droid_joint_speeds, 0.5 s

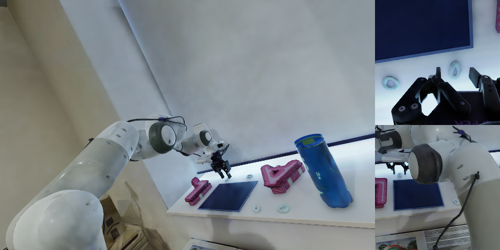R joints 18 66 7 -55 -10 120 29, 726 286 24, 0 -3 -100, 8 100 -3, 57. Camera 39 -464 421, 63 78 -2, 69 -57 -45

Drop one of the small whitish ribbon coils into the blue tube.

[0.00, 0.06, 0.00, 0.05, 0.01, 0.01, -0.01, 0.81]
